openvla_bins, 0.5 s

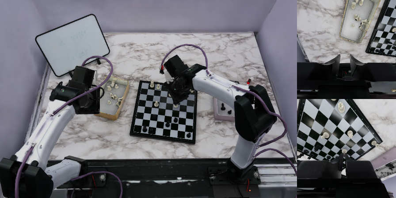R 120 8 1002, -18 24 95, 83 -48 28, 9. L -220 43 896, 0 6 100, 100 -3 0, 36. Camera 953, 1 -48 -88

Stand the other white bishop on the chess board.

128 128 128 128 128 128 0 128 128 128 126 127 128 106
